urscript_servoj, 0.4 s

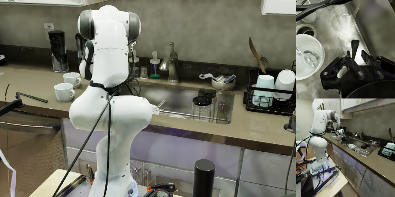R joints 21 29 8 -109 -24 114 -26, 494 186 -84, -18 -43 -89, -94 35 2, 40. Camera -741 -364 604, 87 28 -40, 31 -95 0
servoj([0.3586, 0.5096, 0.1379, -1.9028, -0.4127, 1.9962, -0.4483])
rq_move(140)

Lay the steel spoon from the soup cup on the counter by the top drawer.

servoj([0.3600, 0.5278, 0.1362, -1.8895, -0.4276, 1.9985, -0.4233])
rq_move(141)
